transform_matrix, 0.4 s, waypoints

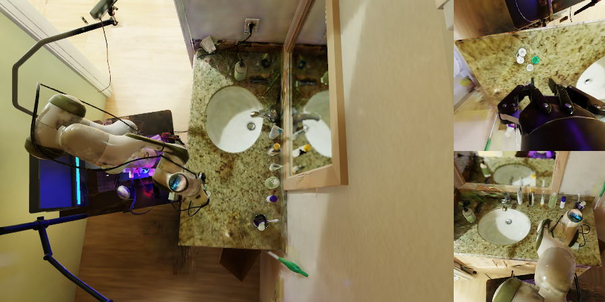R 341 -241 147, 16 -4 -99, 35 94 1, 44. Camera 452 -299 1311, 3 19 -98, 99 -16 0
matrix: -0.924 0.349 0.158 0.341 0.346 0.937 -0.044 -0.241 -0.163 0.014 -0.986 0.147; gripper: 0.044

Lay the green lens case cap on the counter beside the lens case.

matrix: -0.924 0.350 0.157 0.342 0.347 0.937 -0.049 -0.243 -0.164 0.010 -0.986 0.147
